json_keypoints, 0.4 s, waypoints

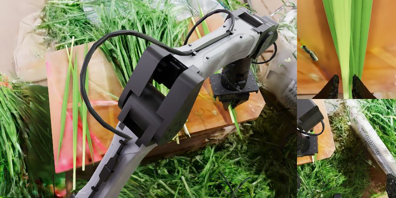R 270 -248 309, 46 2 -89, 3 -100 0, 94. L 301 -105 18, -21 -1 -98, 15 -99 -2, 18. Camera -7 16 688, 43 12 -89, 5 -99 -10
{"right": {"points": [214.5, -250.3, 415.6, 267.9, -191.2, 309.4, 271.4, -305.1, 308.8]}, "left": {"points": [327.0, -103.7, 135.2, 304.1, -124.0, 17.7, 298.5, -86.8, 18.3]}}

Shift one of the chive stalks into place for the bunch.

{"right": {"points": [214.4, -250.3, 415.7, 267.9, -191.1, 309.4, 271.4, -305.1, 308.9]}, "left": {"points": [325.4, -103.0, 140.1, 303.6, -123.6, 22.5, 298.0, -87.3, 22.9]}}
